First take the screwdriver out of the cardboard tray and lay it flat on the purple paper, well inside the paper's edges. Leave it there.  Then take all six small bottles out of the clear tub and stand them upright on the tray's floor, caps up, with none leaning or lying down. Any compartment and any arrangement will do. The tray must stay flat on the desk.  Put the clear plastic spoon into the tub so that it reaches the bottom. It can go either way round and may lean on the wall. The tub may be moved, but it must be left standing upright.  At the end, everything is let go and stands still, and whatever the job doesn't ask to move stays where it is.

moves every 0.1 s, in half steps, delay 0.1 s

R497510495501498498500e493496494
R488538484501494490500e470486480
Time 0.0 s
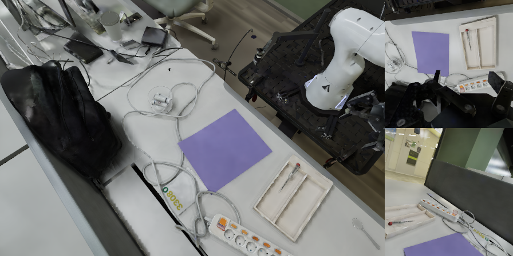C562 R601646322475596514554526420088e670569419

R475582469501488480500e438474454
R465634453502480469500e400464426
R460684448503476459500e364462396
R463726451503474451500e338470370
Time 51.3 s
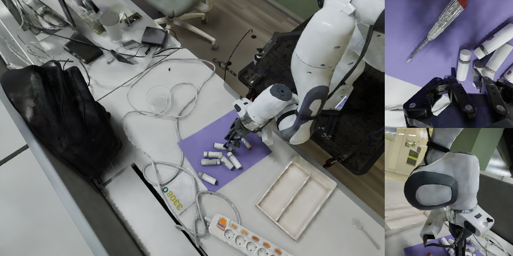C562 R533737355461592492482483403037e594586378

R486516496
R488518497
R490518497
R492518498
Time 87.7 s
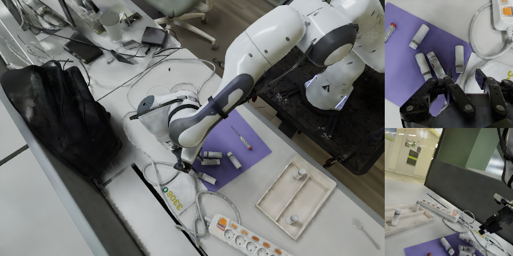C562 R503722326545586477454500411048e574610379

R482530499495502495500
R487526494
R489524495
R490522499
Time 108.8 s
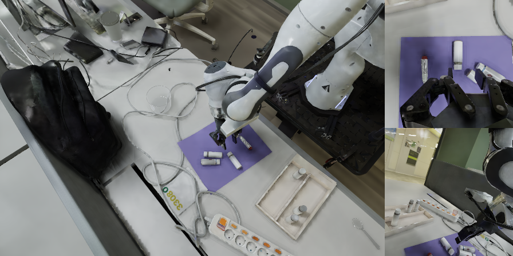C562 R535725347522591465415500447047e602579381

hold
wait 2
R509520490
R518540478
R526560465
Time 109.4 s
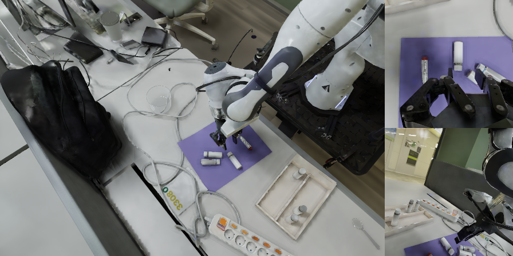C562 R537726346522591464415500447047e601580380

R526572464
R522586464
R517592467
R509582475505500505500
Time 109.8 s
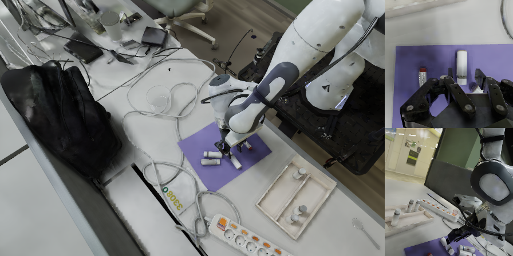C562 R542736340523590464415501447047e597584376

R500558485505500505500
R493532496505500505500
R487512501503502505500
R487502501503502505500
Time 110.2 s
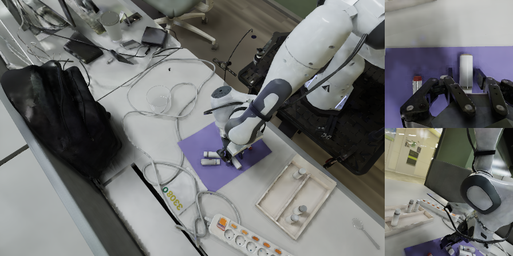C562 R543743338524590465415502447047e594589373

R491498502503502505500
R493500504
R497500505
hold
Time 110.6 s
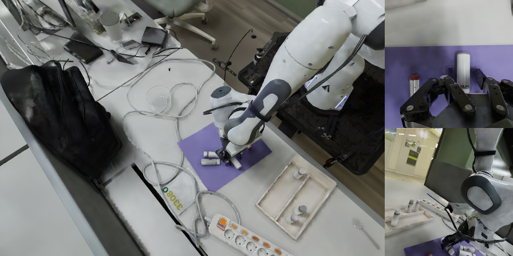C562 R541743338522591465415500447047e594589372

hold
R504500501
R505500503502500501460
R505500503500500500460
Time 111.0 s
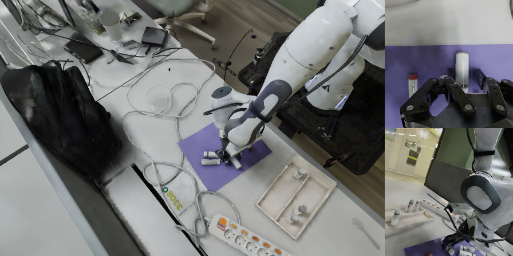C562 R541743337521591465415500447044e594589372

R503500505500500500460
R501498502500500500466
R501498502500500500475
R499498502500500500478
